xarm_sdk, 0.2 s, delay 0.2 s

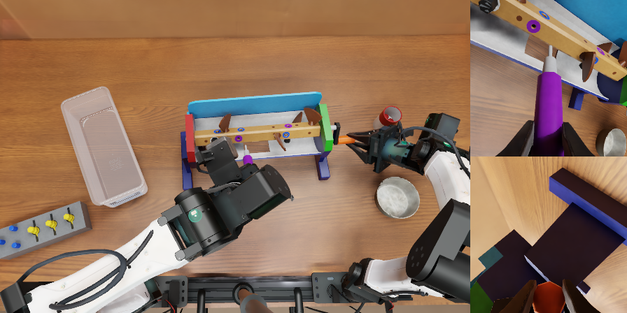R 343 -260 140, 52 66 -54, -70 -5 -72, 21. L 219 6 270, 60 -23 -77, 31 -82 49, 19. Camera 29 40 917, 33 -1 -94, -2 -100 1
right.set_servo_cartesian([342.5, -260.1, 140.2, -127.3, 25.9, -56.4])
right.set_gripper_position(190)
left.set_servo_cartesian([218.5, 5.5, 270.4, 147.3, -24.6, 35.6])
left.set_gripper_position(165)

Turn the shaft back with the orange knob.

right.set_servo_cartesian([345.9, -260.0, 139.2, -127.7, 26.2, -56.1])
right.set_gripper_position(91)
left.set_servo_cartesian([239.5, 16.8, 236.4, 151.7, -24.2, 32.6])
left.set_gripper_position(41)
